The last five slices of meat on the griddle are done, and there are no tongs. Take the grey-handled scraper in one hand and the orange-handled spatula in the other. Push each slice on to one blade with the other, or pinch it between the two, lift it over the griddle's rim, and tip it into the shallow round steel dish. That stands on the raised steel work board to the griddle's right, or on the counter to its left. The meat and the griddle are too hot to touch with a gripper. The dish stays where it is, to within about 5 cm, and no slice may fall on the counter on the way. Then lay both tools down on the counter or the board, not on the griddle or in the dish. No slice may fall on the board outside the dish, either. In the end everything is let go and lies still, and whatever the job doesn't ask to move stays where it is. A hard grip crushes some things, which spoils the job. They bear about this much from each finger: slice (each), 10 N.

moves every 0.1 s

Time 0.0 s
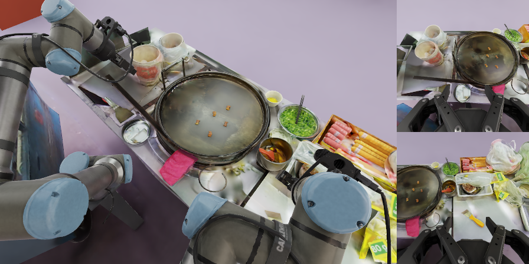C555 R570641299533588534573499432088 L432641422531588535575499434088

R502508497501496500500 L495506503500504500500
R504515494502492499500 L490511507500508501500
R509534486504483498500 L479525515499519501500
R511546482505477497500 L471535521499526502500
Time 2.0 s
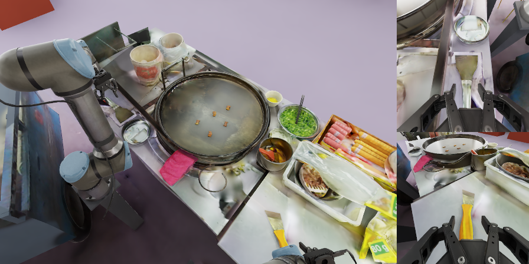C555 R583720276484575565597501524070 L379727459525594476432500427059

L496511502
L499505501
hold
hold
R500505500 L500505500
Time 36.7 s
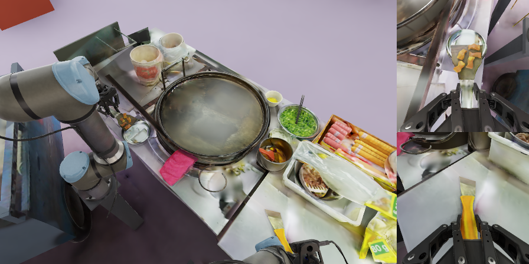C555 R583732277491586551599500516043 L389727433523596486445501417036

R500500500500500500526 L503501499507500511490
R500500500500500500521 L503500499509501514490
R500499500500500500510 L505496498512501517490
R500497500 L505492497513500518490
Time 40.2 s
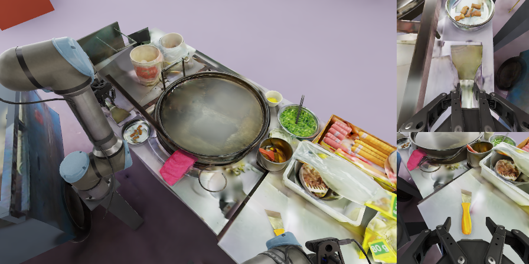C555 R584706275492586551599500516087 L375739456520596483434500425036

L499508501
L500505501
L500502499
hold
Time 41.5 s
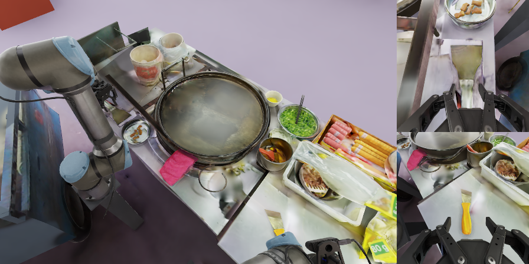C555 R584706275492586551599500516087 L374740456521596482435500424062

L501490501
L500484500
L499469501500500500508
L498459501500500500508
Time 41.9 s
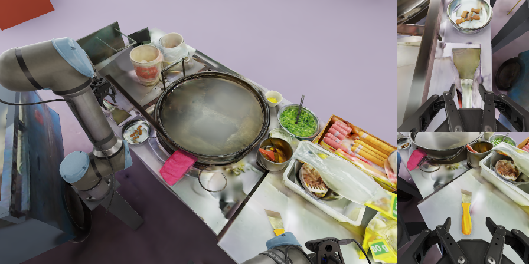C555 R584706275492586551599500516087 L374733456521596482434500424066

L497449502501500500520
L497447502501500500513
L498457502501500500517
L498468502500500500506
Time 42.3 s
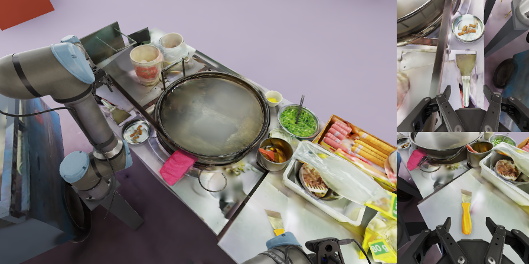C555 R584706275492586551599500516087 L374717457521596482434500424085

L499486501500500500505
L499493501
hold
hold
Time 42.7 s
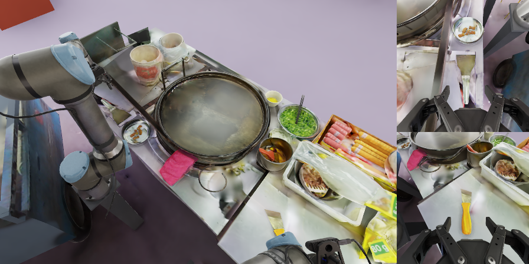C555 R584706275492586551599500516087 L373714457521596482434500424088

hold
hold
hold
hold
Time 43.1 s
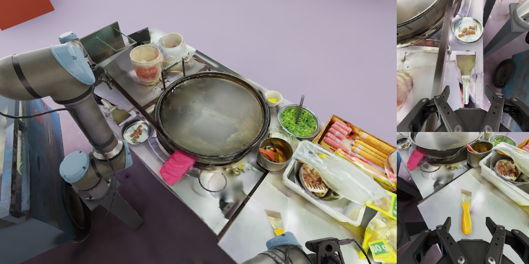C555 R584706275492586551599500516087 L373714457521596482434501424088

hold
hold
hold
hold
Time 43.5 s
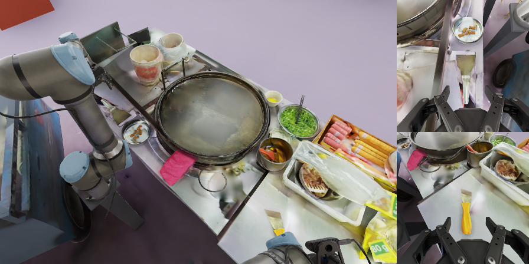C555 R584706275492586551599500516087 L373714457521596482434501424088

hold
hold
hold
hold
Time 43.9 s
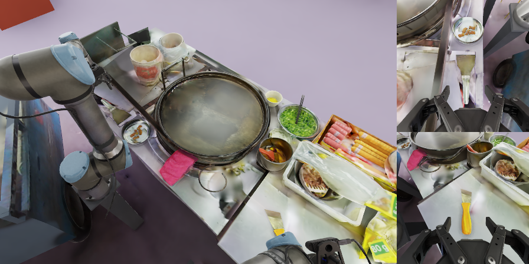C555 R584706275492586551599500516087 L373714457521596482434501424088

done
